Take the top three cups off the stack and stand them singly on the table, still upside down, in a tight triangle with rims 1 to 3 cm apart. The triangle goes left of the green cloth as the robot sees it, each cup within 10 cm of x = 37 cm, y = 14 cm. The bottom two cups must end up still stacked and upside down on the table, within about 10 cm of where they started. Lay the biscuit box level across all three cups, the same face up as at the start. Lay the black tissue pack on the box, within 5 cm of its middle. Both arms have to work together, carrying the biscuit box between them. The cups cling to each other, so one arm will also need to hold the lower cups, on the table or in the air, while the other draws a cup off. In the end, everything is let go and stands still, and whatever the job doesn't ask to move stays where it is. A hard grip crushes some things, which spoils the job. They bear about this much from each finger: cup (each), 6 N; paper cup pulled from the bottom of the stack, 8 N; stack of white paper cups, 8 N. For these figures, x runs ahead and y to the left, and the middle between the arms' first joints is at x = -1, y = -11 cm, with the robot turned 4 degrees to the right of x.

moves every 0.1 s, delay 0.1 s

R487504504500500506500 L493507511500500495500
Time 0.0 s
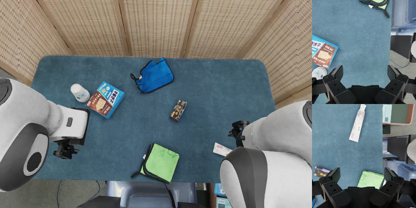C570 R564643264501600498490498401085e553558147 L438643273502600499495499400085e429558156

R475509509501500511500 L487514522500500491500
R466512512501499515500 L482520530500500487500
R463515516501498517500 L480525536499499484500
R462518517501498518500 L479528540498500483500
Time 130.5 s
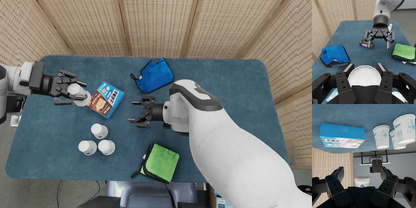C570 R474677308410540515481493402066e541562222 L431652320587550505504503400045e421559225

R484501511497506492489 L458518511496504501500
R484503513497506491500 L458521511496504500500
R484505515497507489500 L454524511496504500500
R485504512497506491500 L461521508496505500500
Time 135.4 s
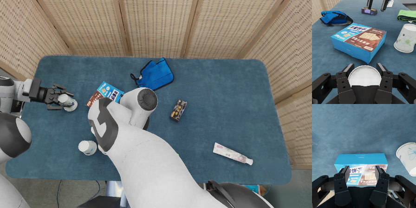C570 R460691320458587526448500415050e519570220 L396702330587550500500500400045e400596257

hold
hold
hold
L500499499500500500521
L500499499500500500521
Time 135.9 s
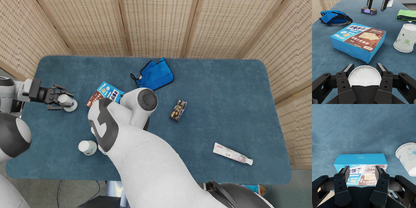C570 R460691319458587526448500415050e519570220 L396702330586550500500500400047e400596257

L500499499500500500517
L500499499500500500508
hold
hold
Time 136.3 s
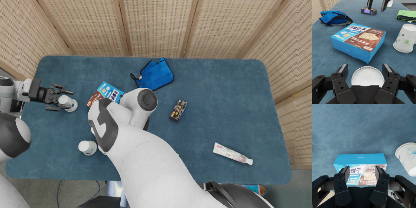C570 R460692319458587526448500415050e519570220 L396701330587550500500500400066e400596257

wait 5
L499486500
L497473500
L497454500501503503500
L497441500501505505500
L505437500503510510500
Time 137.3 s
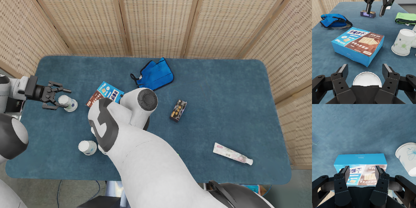C570 R460692319458587526448500415050e519570220 L395694330586551498498500400066e401592255

L513438501504513514500
L522453512504515517500
L528468523504516517500
L523485525503512514500
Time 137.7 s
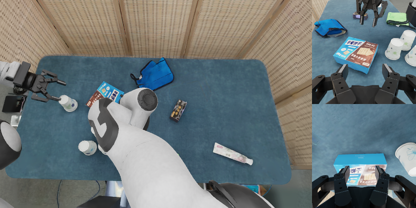C570 R460692319458587526448500415050e519570220 L398675331579561489484503401066e407582250

L516504534503511514484
L510517541504512515484
L505521540504510513488
L507531539504511513500
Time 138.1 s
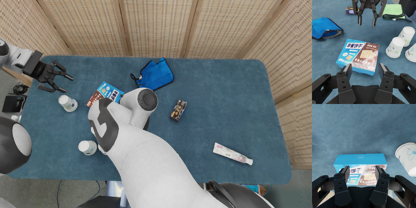C570 R460692319458587526448500415050e519570220 L405672337568571482471503404051e413581251

L509537535504511513500
L510540531504511513500
L507532525503509509500
L505529520504508508500
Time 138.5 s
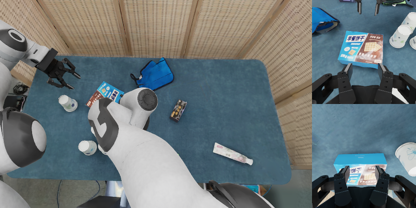C570 R460691319457587526448500415050e519570220 L409679343557579477462501408050e417585256

L502526517504507507500
L501524514504507507500
L502522513504507506500
L503521513504506505500
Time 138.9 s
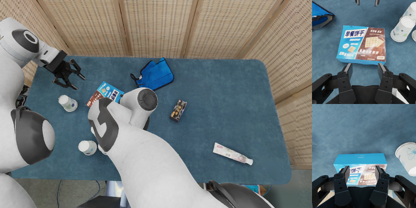C570 R460691319457587526448500415050e519570220 L411684345551582475456499410050e419587258

L503520512504506504500
L503519511504505504500
L502519510504505504500
L503519510504505504500
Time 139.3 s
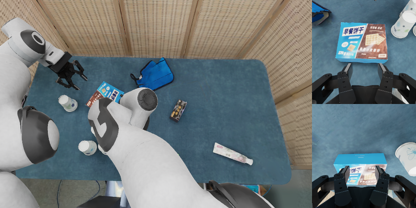C570 R460691319457587526448500415050e519570220 L412687346546585474453498412050e421588259

L502517509503504503500
L501514508503503502500
L500512508503502501500
L499511508503502501500
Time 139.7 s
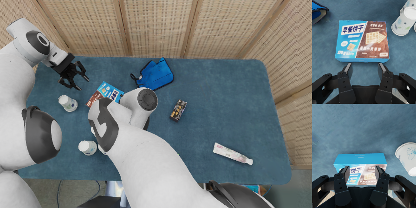C570 R460691319457587526448500415050e519570220 L413689346544586473451498413050e422589259

L499510508503502501500
L499510507503502501500
L500509506
L501507505
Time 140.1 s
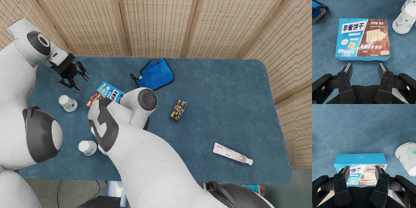C570 R460691319457587526448500415050e519570220 L412691347543586474450499413050e422589259

L501503503
L500500502
L500498502
L499498502
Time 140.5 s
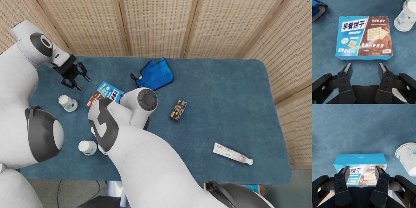C570 R460692319458587526448500414050e519570220 L413692348543587475449500414050e422590260

L499498502
L499498501
hold
hold
hold
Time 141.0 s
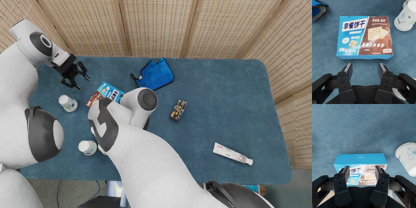C570 R460692319458587526448500414050e519571221 L413692348543587475449500414050e422590260

hold
R501511502 L500512500
R499523505 L501523499
R498534508 L503534499
R496538510 L504538500
R495533510 L505534500
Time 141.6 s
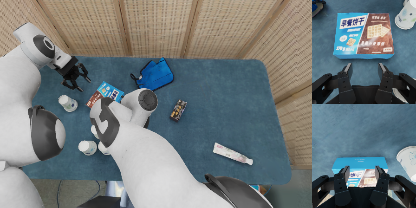C570 R460697320457587524449499414050e518573223 L413697348542587474449499414050e422592261

R492527511 L507528499
R490520511503502500500 L508521498
R489515511503502500500 L509516498
R490512510503502500500 L510513496502499498500
